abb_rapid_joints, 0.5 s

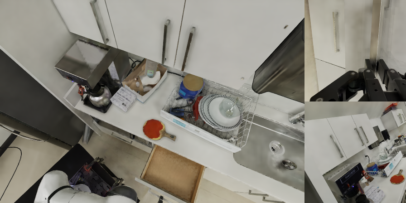R joints -52 59 -20 -115 98 108 -81, 298 -388 -114, 79 23 -56, 55 14 83, 17. Camera 338 -293 1185, 34 29 -89, 64 -77 -1
MoveAbsJ [-52.4,59.1,-20.0,-115.4,98.3,108.5,-81.0], vmax, fine, tool0;
g_MoveTo 16.7;

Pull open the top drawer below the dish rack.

MoveAbsJ [-54.2,59.3,-21.1,-115.7,97.1,107.0,-82.6], vmax, fine, tool0;
g_MoveTo 0.0;
